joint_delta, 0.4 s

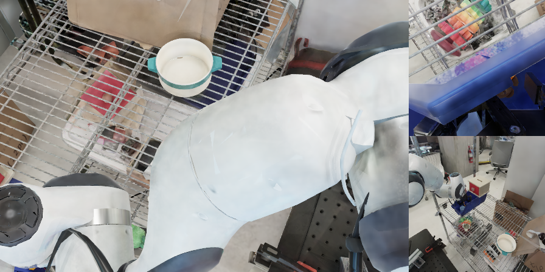R joints 24 60 1 -79 -13 151 148, 711 316 40, 24 0 -97, 89 -40 22, 50. Camera 371 351 848, 20 -41 -89, -90 -45 0

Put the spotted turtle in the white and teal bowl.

R490412516437493468437501
